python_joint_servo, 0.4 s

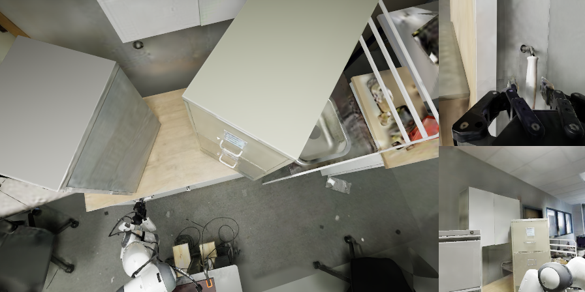R joints 5 59 20 -108 -141 123 57, 648 196 -74, 85 -18 -49, -51 -2 -86, 40. Camera 576 -259 1385, 22 -6 -97, -19 -98 1
arm.servo_j([0.084, 1.028, 0.342, -1.885, -2.464, 2.145, 0.995])
arm.gripper.move(0.040)

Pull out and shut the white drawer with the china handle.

arm.servo_j([0.082, 1.099, 0.329, -1.797, -2.508, 2.171, 0.997])
arm.gripper.move(0.000)
